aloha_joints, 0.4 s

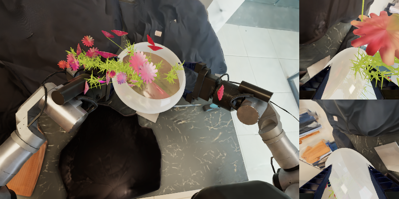R joints -35 -65 21 -101 -86 36 4, 536 -175 163, 68 54 -49, -59 1 -81, 88. L joints -44 49 -27 -104 59 45 -25, 543 56 164, 66 -58 -48, 59 -1 81, 87. Camera 161 196 851, 35 -31 -88, -12 -95 29
[-0.762, 0.855, -0.469, -1.813, 1.032, 0.779, -0.435, 0.84, -0.606, -1.126, 0.372, -1.771, -1.505, 0.630, 0.070, 0.86]

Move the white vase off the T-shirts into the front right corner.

[-0.791, 0.736, -0.517, -1.890, 0.882, 0.824, -0.540, 0.82, -0.357, -1.248, 0.206, -1.877, -1.651, 0.559, -0.025, 0.82]
